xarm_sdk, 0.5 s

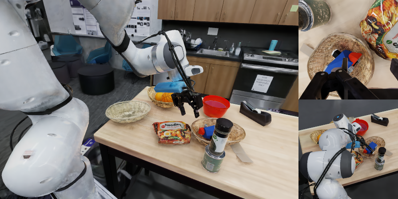R 444 -169 115, -1 -38 -92, 28 88 -37, 71. Camera -109 -322 497, 73 48 -49, 56 -83 2
arm.set_servo_cartesian([444.4, -169.2, 114.9, -158.2, 6.0, 164.6])
arm.set_gripper_position(684)

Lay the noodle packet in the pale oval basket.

arm.set_servo_cartesian([388.5, -111.1, 107.6, -145.8, 4.9, 178.7])
arm.set_gripper_position(634)
